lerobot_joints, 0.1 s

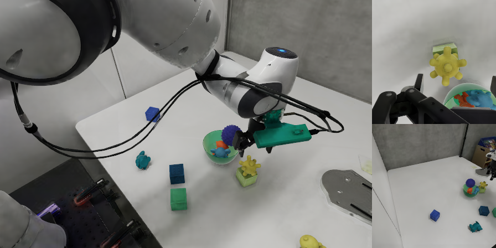R joints -27 39 9 -101 -10 138 -67, 626 -210 176, 0 0 -100, -82 57 0, 88. Camera 182 -400 725, 47 56 -68, 73 -68 -5
{"j1.pos": -27.1, "j2.pos": 39.0, "j3.pos": 9.3, "j4.pos": -100.7, "j5.pos": -9.7, "j6.pos": 138.4, "j7.pos": -67.1, "grip.pos": 100}

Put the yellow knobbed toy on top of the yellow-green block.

{"done": true}
